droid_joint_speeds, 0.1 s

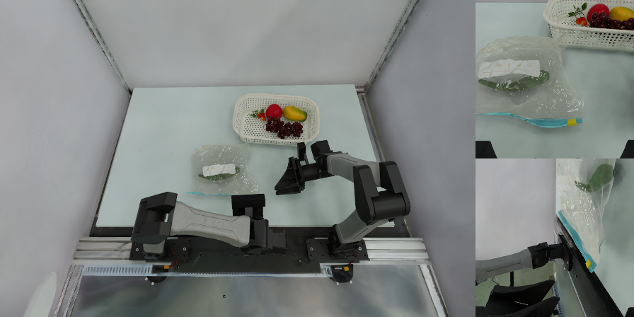R joints 9 91 40 -30 -79 10, 170 -110 129, -12 98 -18, 0 -18 -98, 40. L joints -93 104 76 -73 -59 -102, 104 -1 115, 86 5 -51, 5 -100 -1, 40. Camera -177 1 955, 50 3 -87, 0 -100 -3

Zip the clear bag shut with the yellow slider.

done
